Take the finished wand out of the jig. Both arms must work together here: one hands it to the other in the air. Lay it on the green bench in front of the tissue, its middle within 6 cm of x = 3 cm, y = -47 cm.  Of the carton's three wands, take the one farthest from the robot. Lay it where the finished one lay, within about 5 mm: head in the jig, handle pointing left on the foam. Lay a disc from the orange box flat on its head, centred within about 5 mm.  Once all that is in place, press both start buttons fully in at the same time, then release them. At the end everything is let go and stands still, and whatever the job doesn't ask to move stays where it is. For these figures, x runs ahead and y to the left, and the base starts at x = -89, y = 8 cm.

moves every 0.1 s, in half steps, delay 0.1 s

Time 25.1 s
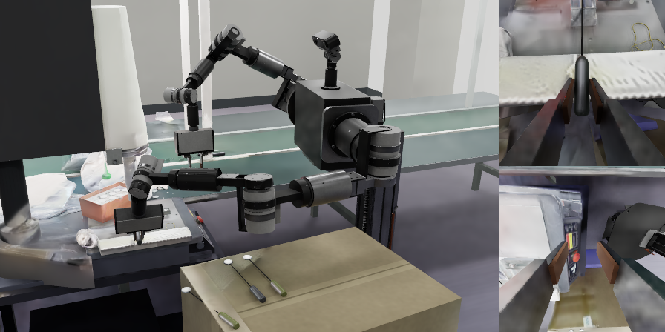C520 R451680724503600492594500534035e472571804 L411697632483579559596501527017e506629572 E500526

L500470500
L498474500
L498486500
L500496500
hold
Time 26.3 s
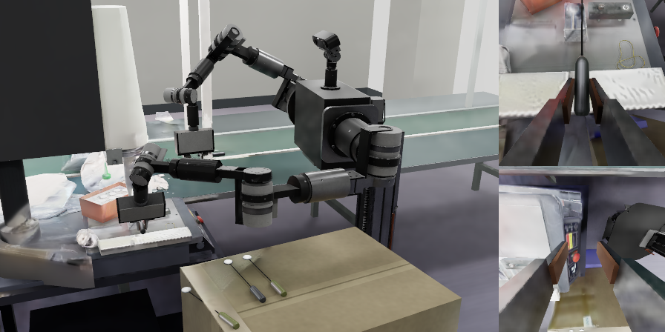C520 R451680724503600492594500534035e472571804 L415692643488582556596496527017e504625576 E500526

L547492601488504489490e484486540
L554490608486502489490e483484546
L562488612483500491490e484484550
L566488611483500495490e484482552
L570486610484502497490e486482552
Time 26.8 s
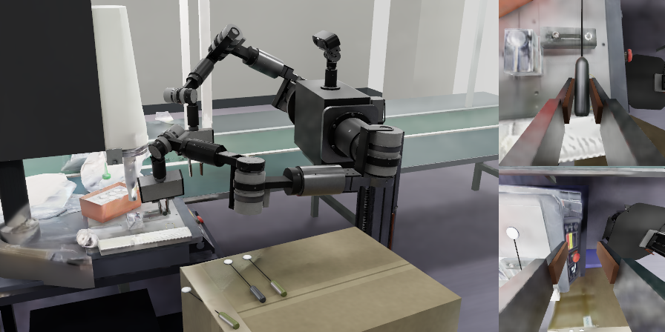C520 R451680724503600492594500534035e472571804 L431690672496590544596490528017e500621588 E500526

L571484604484500499490e487484555
L569484595485498501490e490484551
L567484586489498504490e493484547
L560486577491498506490e494486542
L555488564493498507490e497488538
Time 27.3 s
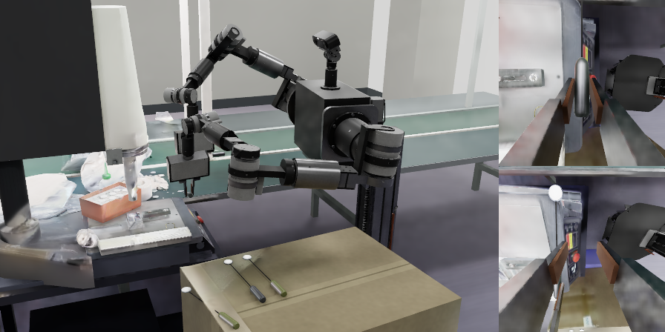C520 R451680724503600492594500534035e472571804 L450686698494595532595496531017e497618601 E500526

L545488552495498505490e498490530
L533490537497500504490e497492524
L520494520e500494512
L507496505e499498504
L500498502
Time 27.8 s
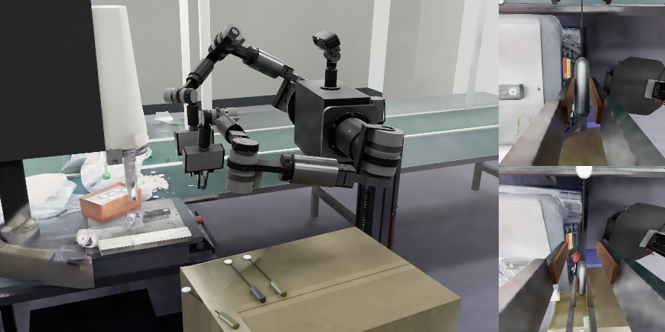C520 R451680724503600492594500534035e472571804 L457684706491595530595499532017e497616606 E500526

hold
hold
hold
R500510500500500500485
R500520498500500500485
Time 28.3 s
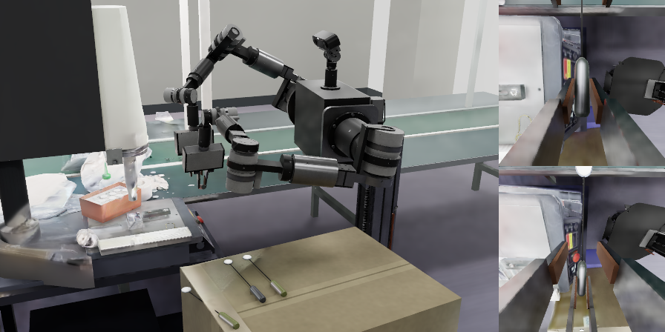C520 R451680724502600491594501533025e472572804 L457684706491595530595499532017e496616607 E500526

R500520498500500500495
R502518498
R502516500
R500514500
R500510498e489516504
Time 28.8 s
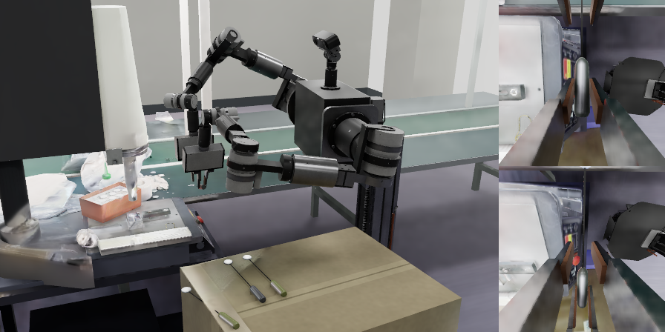C520 R451685724503600491594500533021e471574803 L457684706491595530595499532017e496616607 E500526

R502508498e489516504
R502510498
R500510500
R500508500
R500506500
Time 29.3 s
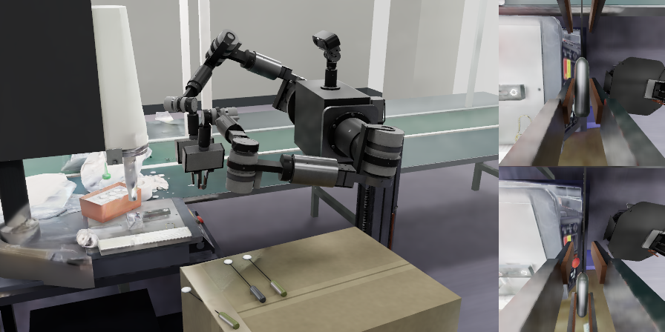C520 R451688724503600491594500533021e469577803 L457684706491595530595499532017e496616607 E500526

R500506500
R500506500
R500506498
R500504498e491514504
R500504500e491514506
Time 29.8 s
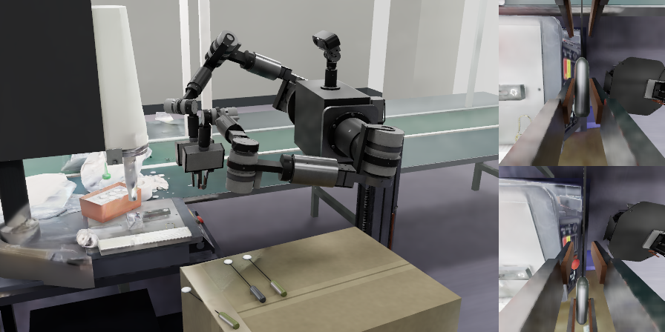C520 R451690724502600492594501534021e468578803 L457684706491595530595499532017e496616607 E500526

R502504500
R502504500
R500504500
R500504500
R500504500
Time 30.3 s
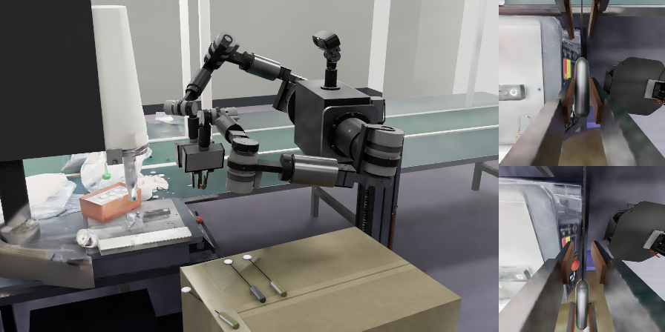C520 R451691723503600491594500533021e467580803 L457684706491595530595499532017e496616607 E500526

R500502498
R500502498
R500504500e491512504
R500504500e491514506
hold
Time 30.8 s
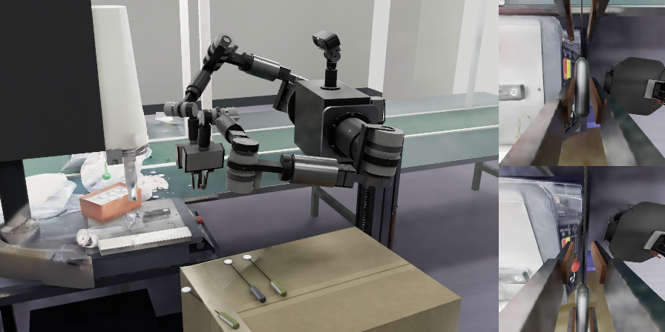C520 R451692723502600492594501533021e466582803 L457684706491595530595499532017e496616607 E500526

R500500500500500498479
R500500500500500500479
hold
hold
hold
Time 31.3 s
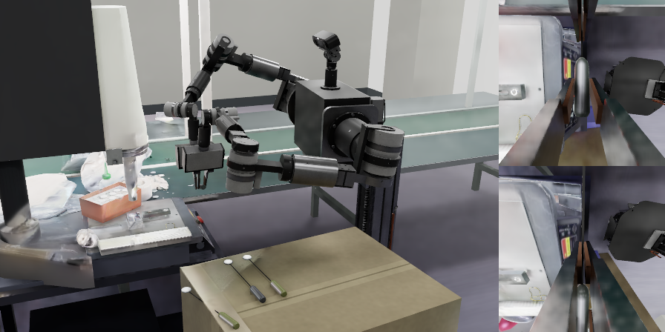C520 R451693723503600492594500533002e466583804 L457684706491595530595499532017e496616607 E500526

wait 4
L500498500500500502524
L500498500500500502524
L500500498500498500511
hold
hold
